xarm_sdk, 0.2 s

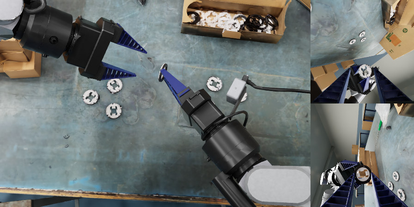R 425 4 163, 80 60 -8, 1 -16 -99, 36. L 454 68 160, -2 -83 -56, 74 -39 55, 53. Camera 152 19 862, 29 1 -96, 5 -100 1
right.set_servo_cartesian([425.3, 4.3, 163.1, -94.8, -7.6, -52.5])
right.set_gripper_position(300)
left.set_servo_cartesian([453.6, 68.0, 160.3, 135.2, 38.4, 30.5])
left.set_gripper_position(436)

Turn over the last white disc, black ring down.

right.set_servo_cartesian([432.8, 17.6, 163.2, -88.5, -5.0, -54.2])
right.set_gripper_position(0)
left.set_servo_cartesian([453.2, 60.9, 163.9, 131.7, 43.8, 29.7])
left.set_gripper_position(441)
